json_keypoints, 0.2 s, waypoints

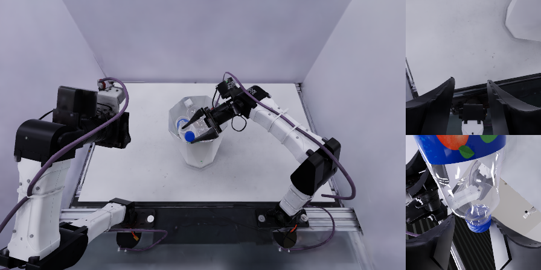R 197 49 349, -38 87 -32, -66 -50 -56, 48. L 192 261 344, 63 -13 -77, -21 -98 -1, 47. Camera -111 9 854, 51 0 -86, 0 -100 0
{"right": {"points": [243.2, -55.3, 387.7, 220.0, 65.8, 368.8, 174.9, 31.7, 330.1]}, "left": {"points": [116.8, 276.5, 436.3, 185.0, 228.7, 343.6, 198.9, 294.1, 344.2]}}

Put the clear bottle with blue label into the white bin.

{"right": {"points": [215.4, -81.1, 422.1, 194.0, 41.0, 407.4, 153.9, 9.0, 361.3]}, "left": {"points": [116.7, 276.6, 436.2, 184.9, 228.5, 343.6, 198.9, 294.3, 344.2]}}
